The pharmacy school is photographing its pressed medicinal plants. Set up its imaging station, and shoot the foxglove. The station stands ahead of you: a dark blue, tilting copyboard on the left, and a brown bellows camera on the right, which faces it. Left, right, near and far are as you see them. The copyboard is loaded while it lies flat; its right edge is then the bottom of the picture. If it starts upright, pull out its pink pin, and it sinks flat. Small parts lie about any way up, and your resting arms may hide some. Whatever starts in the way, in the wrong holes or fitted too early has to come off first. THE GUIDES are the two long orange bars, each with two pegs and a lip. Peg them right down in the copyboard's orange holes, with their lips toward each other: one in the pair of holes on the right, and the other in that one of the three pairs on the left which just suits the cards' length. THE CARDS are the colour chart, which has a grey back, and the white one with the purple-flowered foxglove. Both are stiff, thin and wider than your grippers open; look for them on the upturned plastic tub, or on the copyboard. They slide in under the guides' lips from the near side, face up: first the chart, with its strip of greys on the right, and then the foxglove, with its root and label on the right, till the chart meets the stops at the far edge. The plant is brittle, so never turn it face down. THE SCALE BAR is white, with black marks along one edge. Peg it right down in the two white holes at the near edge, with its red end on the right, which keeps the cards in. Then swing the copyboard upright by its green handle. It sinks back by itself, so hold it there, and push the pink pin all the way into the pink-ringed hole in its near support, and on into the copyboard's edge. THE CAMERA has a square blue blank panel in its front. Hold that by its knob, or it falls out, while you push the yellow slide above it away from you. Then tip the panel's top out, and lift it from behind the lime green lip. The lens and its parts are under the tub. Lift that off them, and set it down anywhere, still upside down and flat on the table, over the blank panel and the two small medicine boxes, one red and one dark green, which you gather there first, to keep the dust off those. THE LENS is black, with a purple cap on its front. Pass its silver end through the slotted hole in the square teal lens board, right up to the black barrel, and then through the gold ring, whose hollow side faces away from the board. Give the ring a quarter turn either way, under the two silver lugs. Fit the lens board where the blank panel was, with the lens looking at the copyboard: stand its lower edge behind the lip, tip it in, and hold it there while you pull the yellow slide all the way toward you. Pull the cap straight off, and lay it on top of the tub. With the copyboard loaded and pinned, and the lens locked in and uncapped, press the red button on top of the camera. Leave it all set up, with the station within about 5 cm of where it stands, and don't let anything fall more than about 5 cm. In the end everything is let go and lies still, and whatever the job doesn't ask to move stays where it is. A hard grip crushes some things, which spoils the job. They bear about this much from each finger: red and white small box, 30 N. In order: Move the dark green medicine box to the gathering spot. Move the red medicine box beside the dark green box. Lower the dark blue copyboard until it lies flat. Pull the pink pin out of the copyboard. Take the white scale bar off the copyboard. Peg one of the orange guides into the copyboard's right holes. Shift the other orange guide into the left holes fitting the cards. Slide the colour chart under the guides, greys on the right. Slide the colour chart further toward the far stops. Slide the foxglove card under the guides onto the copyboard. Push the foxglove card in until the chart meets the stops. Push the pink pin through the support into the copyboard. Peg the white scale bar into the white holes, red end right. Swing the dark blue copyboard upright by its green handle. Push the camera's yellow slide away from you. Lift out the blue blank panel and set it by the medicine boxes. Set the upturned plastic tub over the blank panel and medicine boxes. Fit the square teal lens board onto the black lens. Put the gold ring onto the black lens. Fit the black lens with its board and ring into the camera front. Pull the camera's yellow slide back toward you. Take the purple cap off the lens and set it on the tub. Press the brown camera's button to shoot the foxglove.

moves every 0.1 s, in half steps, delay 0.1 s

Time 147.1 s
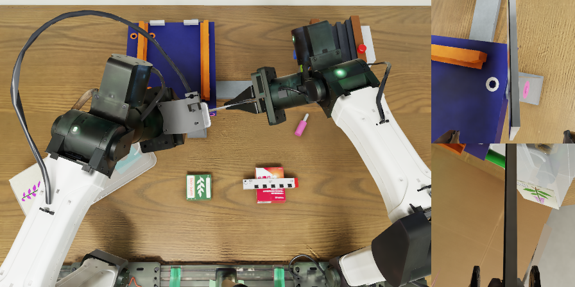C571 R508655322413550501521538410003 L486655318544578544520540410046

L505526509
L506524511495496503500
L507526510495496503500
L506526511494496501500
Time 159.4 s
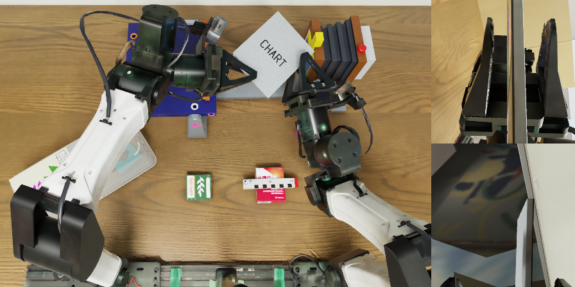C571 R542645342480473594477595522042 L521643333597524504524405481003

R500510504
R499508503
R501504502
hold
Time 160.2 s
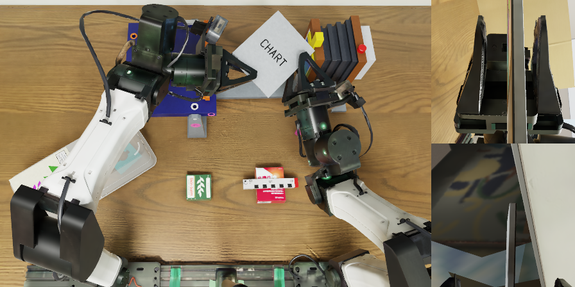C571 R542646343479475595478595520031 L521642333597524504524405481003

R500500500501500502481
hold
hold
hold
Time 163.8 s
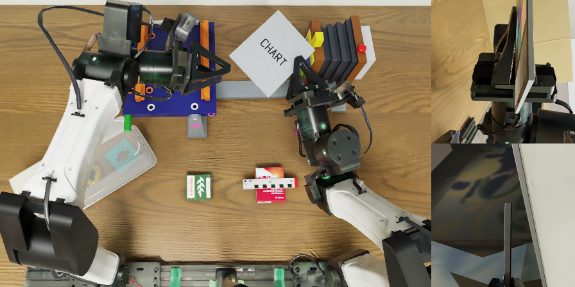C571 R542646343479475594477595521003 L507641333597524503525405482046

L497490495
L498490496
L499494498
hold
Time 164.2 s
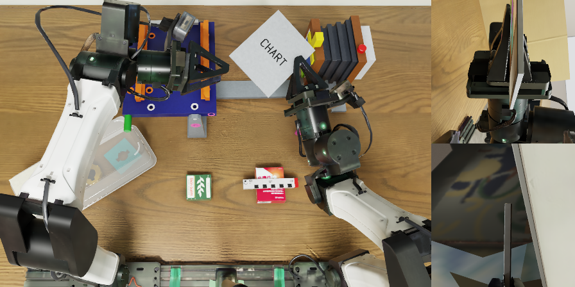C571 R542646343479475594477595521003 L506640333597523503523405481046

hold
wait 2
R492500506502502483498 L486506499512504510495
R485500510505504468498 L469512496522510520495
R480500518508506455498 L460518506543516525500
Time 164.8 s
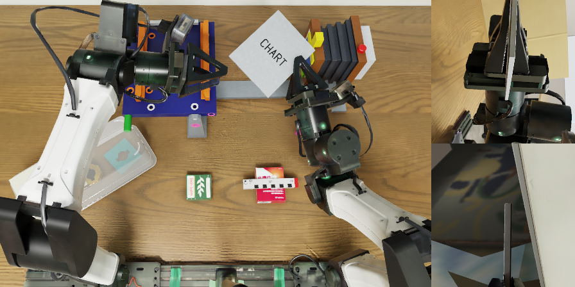C571 R542646343479475594481596521003 L505638330597526501526405485043

R476498524508508448498 L459536522556520529500
R474492528509508445498 L459552524558522532500
R473488526511506444498 L457552521559524534500
R470488525513506443498 L455552517556524536500
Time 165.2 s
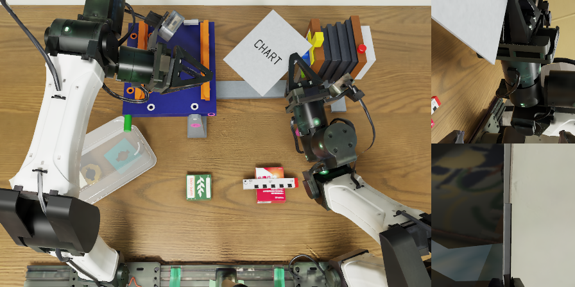C571 R540647346478478595505597524003 L498638328593537499535413466042

R470490525515504442498 L452552516551524536500
R470492525515504442498 L451554515547524536500
R470492525513504443498 L449556516543524538500
R470492525513504443498 L450556513539524538500
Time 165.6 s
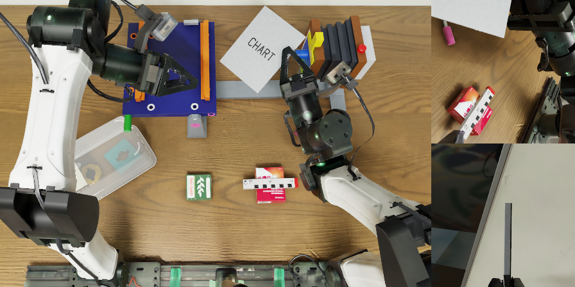C571 R537647349475479594532590529003 L491640328586551501542431441042

R469490523515504442498 L449554511537522539500
R469490523515504442498 L447554510537522539500
R469490523515504442498 L444550505534522538500
R470490525517502443498 L444542498534522538500
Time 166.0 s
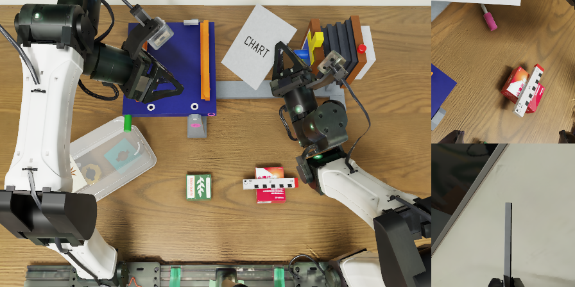C571 R534647352472482594557576532003 L483644329577564505545453424042

R470490525517502443498 L444536493534522538500
R470492525516502444498 L444534489534520538500
R470490525516502444498 L443538492532520539500
R469488523518500445498 L443542494532520539500
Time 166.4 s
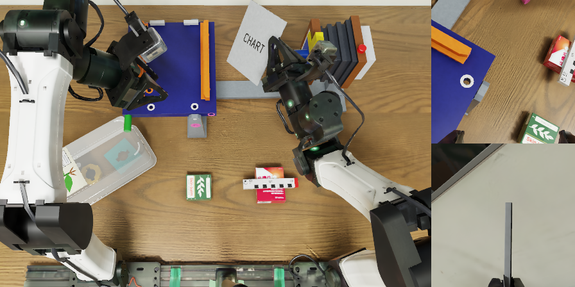C571 R531647356468484594576555535003 L476646328566574513542477412042

R469490523518500445498 L443542494531520540500
R468494521518500445498 L442542493530520539500
R468494521520500444498 L442540493530520539500
R467492520521500446498 L442540493530520539500
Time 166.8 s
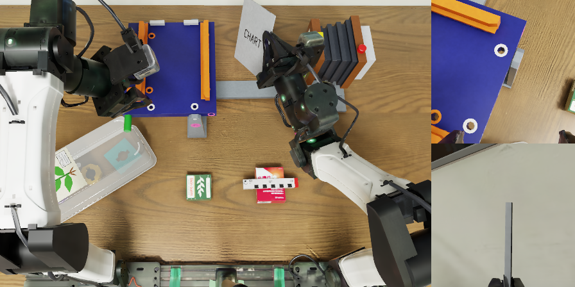C571 R528647359465486593588530537003 L468649328555580523536502407042

R468494517521500446498 L442540493528520540500
R467496511521498446498 L442542493528518540500
R468498508520498444498 L443544494528518540500
R468500504520498444498 L468562504517514532500
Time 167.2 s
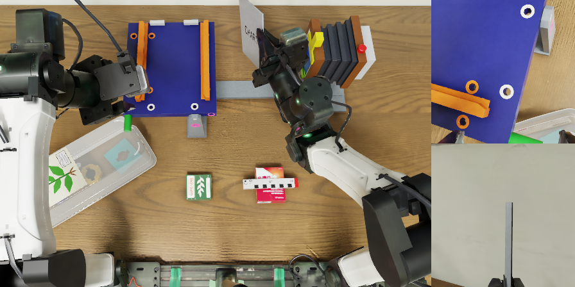C571 R525647360462487591592501539003 L461651327544583536524527407042

R466500500521500446498 L493578513507510521500
R467502493521500446498 L501572511496506514500
R468504490521500446498 L504554498489502508500
R470508482521500446498 L503534496490500507500
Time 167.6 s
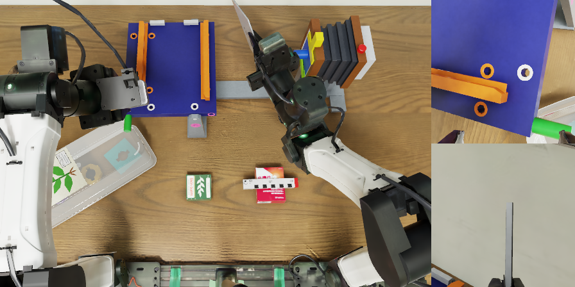C571 R521648359458490590588473538003 L458657329538583542517538409042

R471510475522500448498 L502532499491500505500
R472516460521500446498 L502532499491500505500
R477522449519502447498 L502532499491500505500
R480516433522502448498 L502526499493500504500
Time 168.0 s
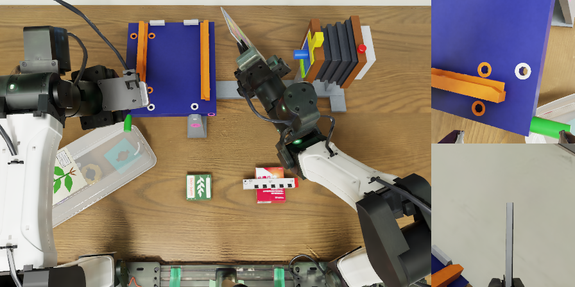C571 R515651355453493588576446536003 L458658329537583541516537409042

R481514426523504449498 L500520500494500501500
R490506447520504465498 L499514503
R492508447517506468498 L501510502
R493514440518506470498 L500506500
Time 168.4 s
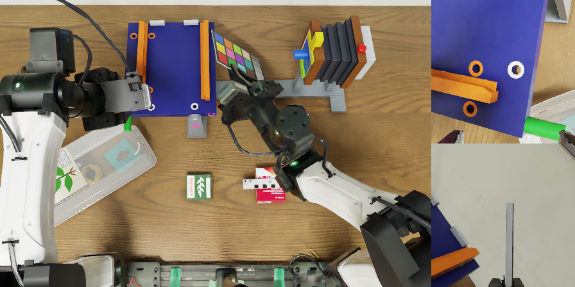C571 R511655344450496586560427532003 L458661329536585539515535408042

R490514435516504471498
R488518434517504468498
R485520433519506467498
R485520438518506470498
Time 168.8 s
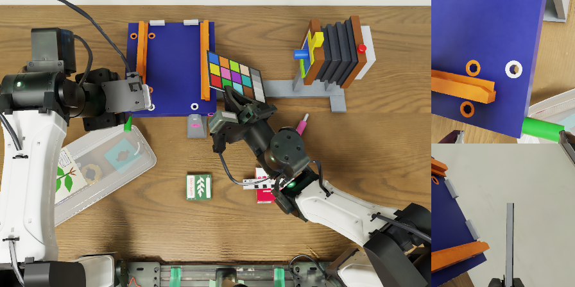C571 R507659333448497585547416526003 L458661329536585538515535407042

R481524442517506468498
R475526445517508468498
R471528445517506468498
R465540455515508469498
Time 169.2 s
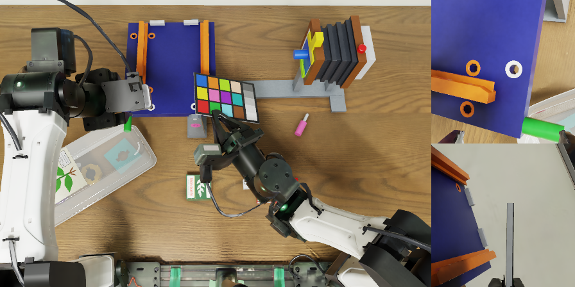C571 R500662322445496584533407518003 L458661329536585538515535407042

R457554466512510467498
R451562467509510466498
R470542482507510476498
R462528493508510482498
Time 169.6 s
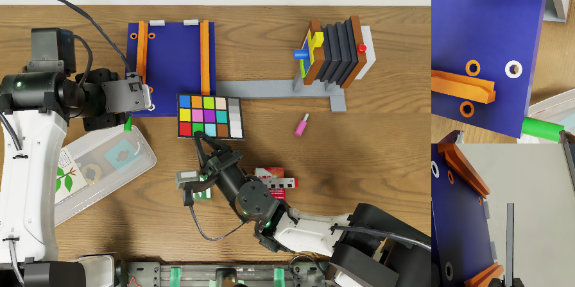C571 R492670314444500583517402511003 L458661329536585538515535407042

R448522500510508485498
R431526498510506485498
R448520500508506489498
R457516500507506492498
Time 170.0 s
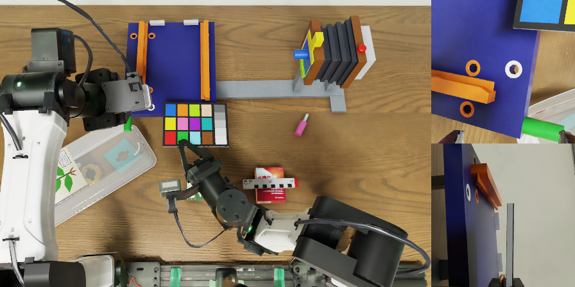C571 R483676312445501583508400506003 L458661329536585538515535407042

R462510502506506494498
R460512501506504494498
R464510501504504495498
R469506501504502495498
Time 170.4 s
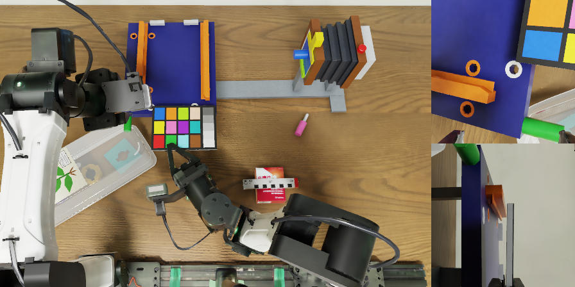C571 R477679311445501584503400503003 L458661329536585538515535407042

R475504500
R478504501
R478504501502502499498
R478504501
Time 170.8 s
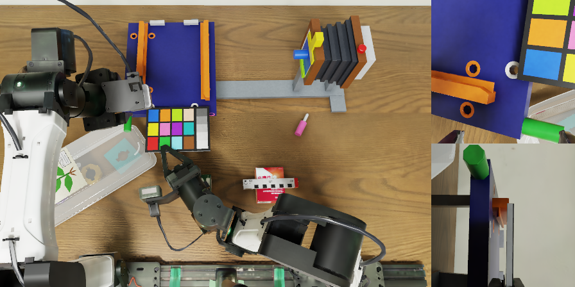C571 R474680311445501584500400501003 L458661329536585538515535407042

R478504501502502499498
R482502500
R488500502
R490498503
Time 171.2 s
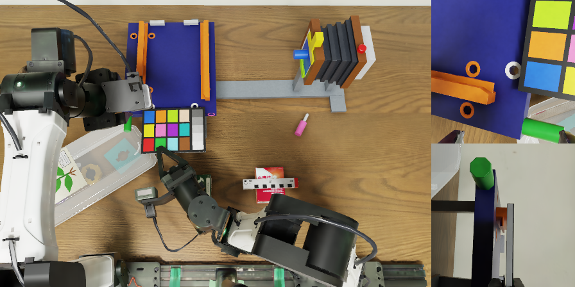C571 R471681311445501584498400500003 L458661329536585538515535407042

R490498503
R492498502
R492498502
R494502501
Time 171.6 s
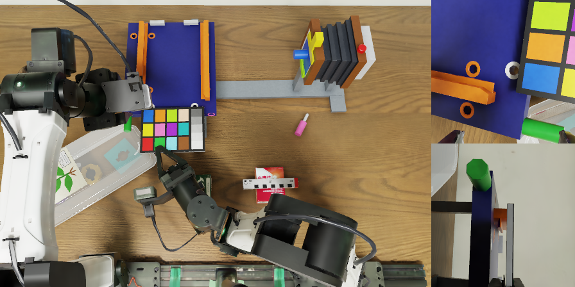C571 R471681311445501584499400500003 L458661329536585538515535407042

R496502502
hold
hold
hold
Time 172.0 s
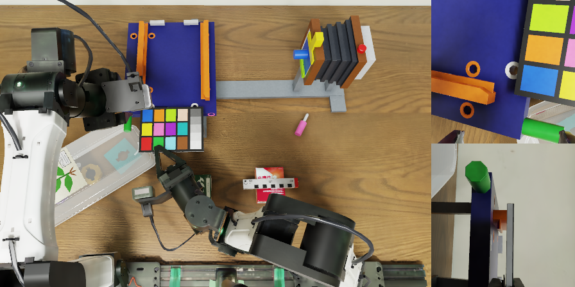C571 R470681311446500584499400500003 L458661329537585538515535407042

hold
R500506509
R501508515496500502498
R503510519
R501506520496500502498
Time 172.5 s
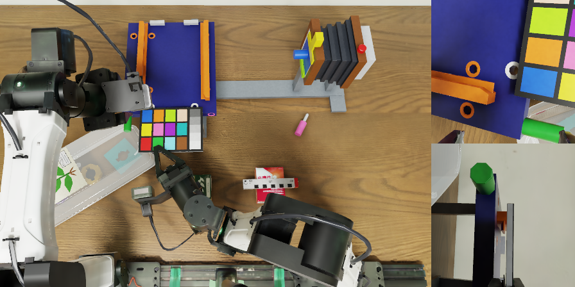C571 R470682311446501584499400501003 L458661329537585538515535407042

R503506523
R502504521
R502506521
R502506521
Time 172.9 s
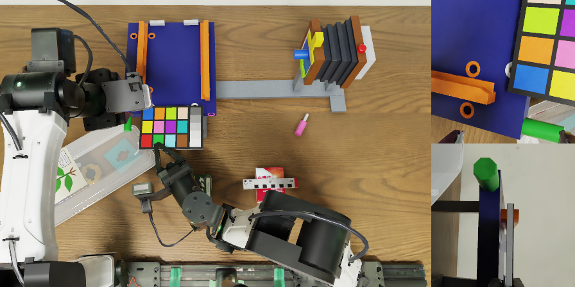C571 R470683313447502585499400502003 L458661329537585538515535407042

R503506519
R502502512
R501500511
R502498508
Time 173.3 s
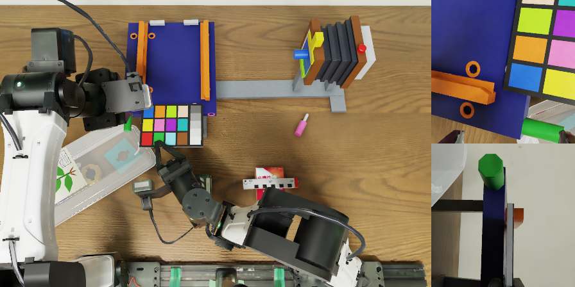C571 R470683315447502585499400502003 L458661329537585538515535407042

R503498510
R503500510
R504500507
hold
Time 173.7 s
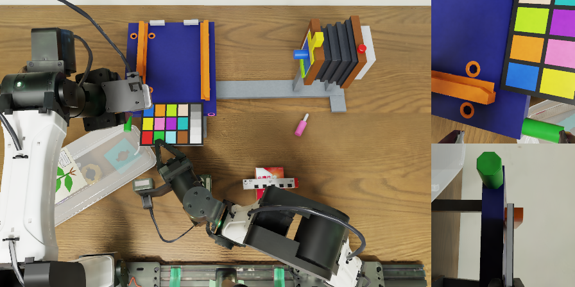C571 R470683316447502585499400502003 L458661329537585538515535407042

hold
hold
hold
hold
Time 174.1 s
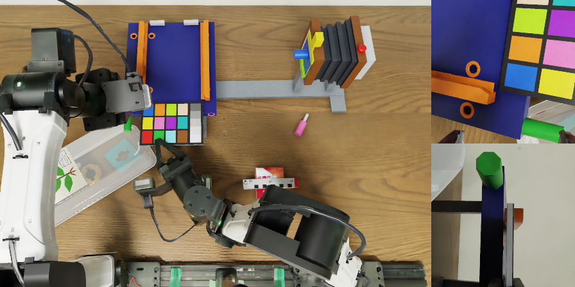C571 R470683316446502584500400502003 L458661329537585538515535407041

R501500506
R501502511
R500502516
R498500517
R497498515
R497498515
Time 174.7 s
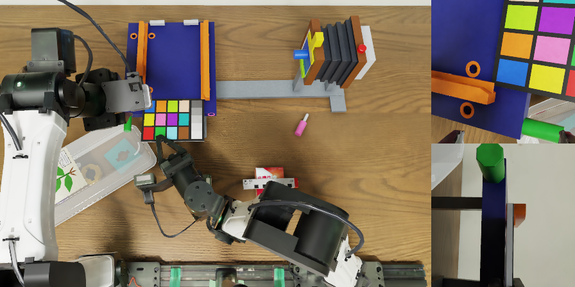C571 R471684318447502585500400502003 L458661329537585538515535407041

R497500515
R497500515
R497500515
R497500515502500499498
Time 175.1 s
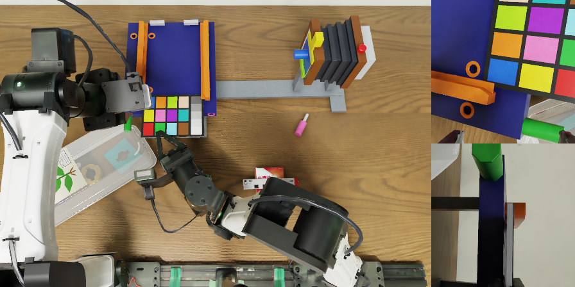C571 R470684321446502584500400502003 L458661329537585538515535407041

R499500514
R497500515
R498500517
R497500515
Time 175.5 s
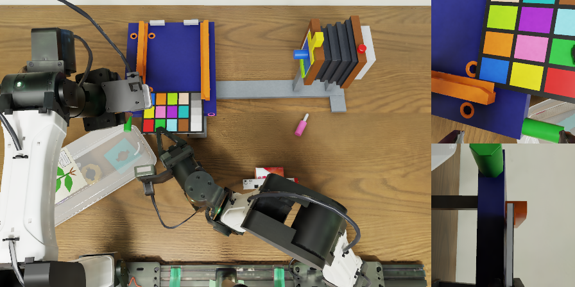C571 R470684323446501584500400502003 L458661329537585538515535407041

R499500514
R498500517504500498498
R497500515
R498500517
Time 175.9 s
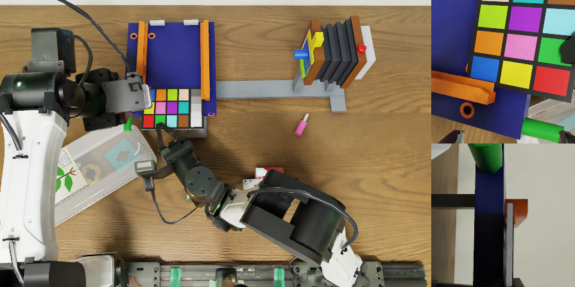C571 R470684326446501584501400501003 L458661329537585538515535407041

R500500516
R499500514
R498500508
R497500504
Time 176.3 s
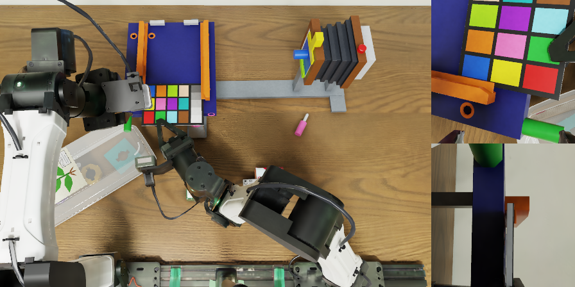C571 R470684328446500584501400501003 L458661329537585538515535407041

hold
hold
hold
R498498501501500497524
R498498501502500499524
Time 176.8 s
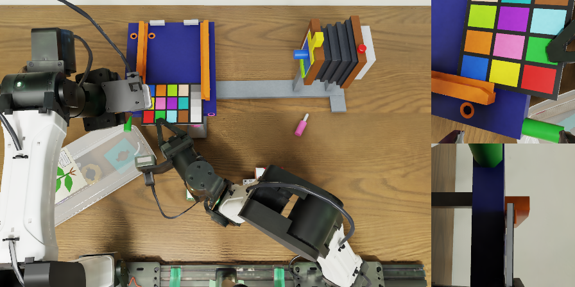C571 R470684328446500584501400501006 L458661329537585538515535407041

R498500501502500499516
R500500500
hold
hold
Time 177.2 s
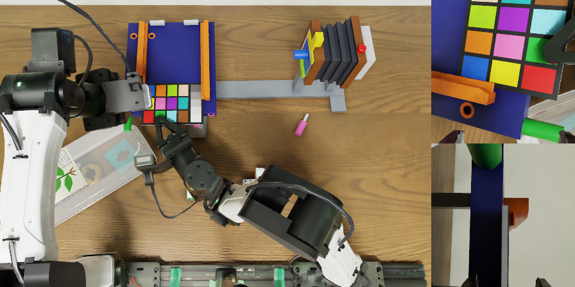C571 R470684328446500584500400500025 L458661329537585538515535407041

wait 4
R515502474 L518506500494500510508
R531504447 L536514499490502519508
R535512438 L537516501487500523505
R540492431497490495521 L529518507487496527500
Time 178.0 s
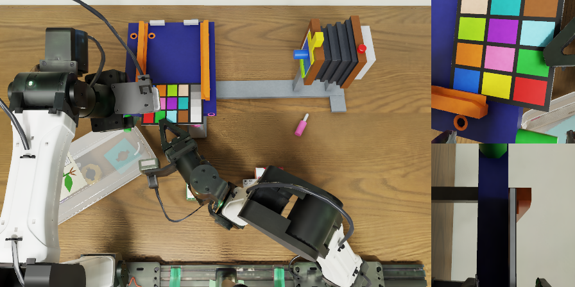C571 R473686326446500584500400500025 L463662327535587535511533406049

R546466428499484498521 L526520511486494530500
R544460429500480500510 L526518511486494530500
R537460428499468498500 L533520512487492534500
R532462428497458495500 L538522512487492539500
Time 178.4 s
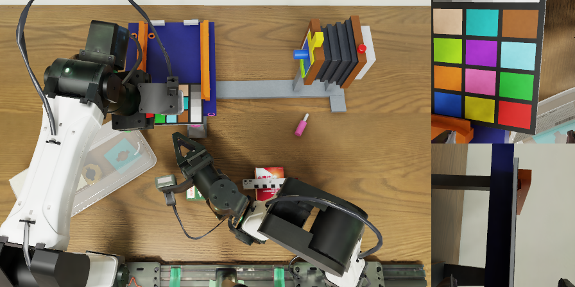C571 R481684316441504581496400502046 L470665327524593527504527404049

R507470424496448493500 L545530512486494542500
R486480428497446495500 L542536516484492542500
R454504427496444493500 L519546524492490532500
R440520426495444491500 L499554528500490521500
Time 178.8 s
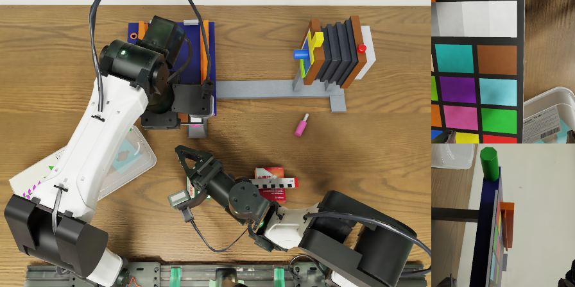C571 R482680307425507565493400503046 L479670326508598516498516401049

R451514442496458493500 L487540523503490514500
R439516449494460494500 L486532508498494513500
R426520451495460496500 L489520506498494510500
R427522453497462495500 L492518506498496508500
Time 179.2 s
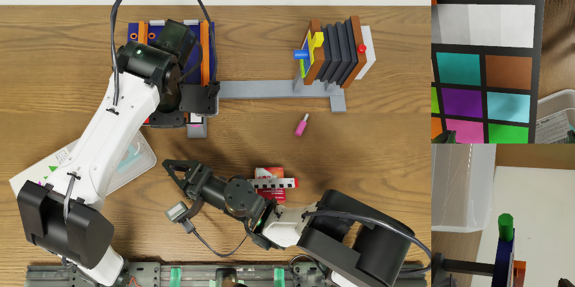C571 R474683301413512548488401504046 L480674329503598518500518402049

R424526447496462493500 L491518505498496508500
R430522449497464495500 L492516506498496508500
R433516454498466496500 L492516506498496508500
R445516457497470495500 L494514506499498507500
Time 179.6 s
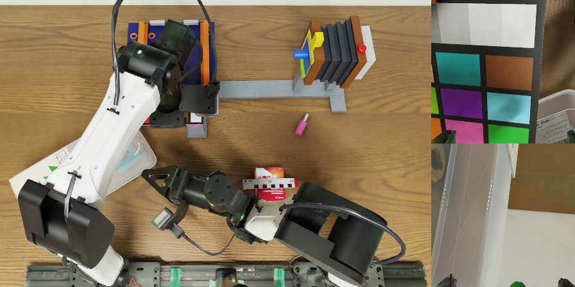C571 R463687296407515533485401504046 L479675329503598517500517401049

R463510465498478496500 L496508502
R467506472499486498500
R467506481499490498500
R467506486499494498500
